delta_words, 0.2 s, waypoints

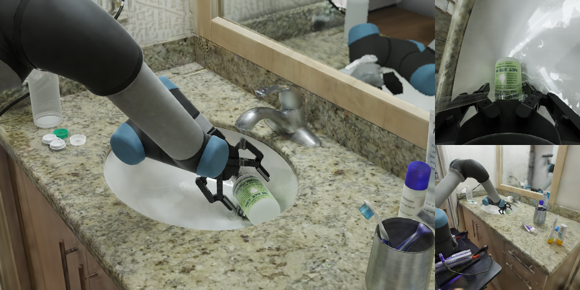R 68 733 1089, 67 70 -24, -74 62 -26, 85. Camera 632, 0 49 87, 100 0 0

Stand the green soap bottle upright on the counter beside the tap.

R right 9 down 13 near 4 tipaway 0 close 1
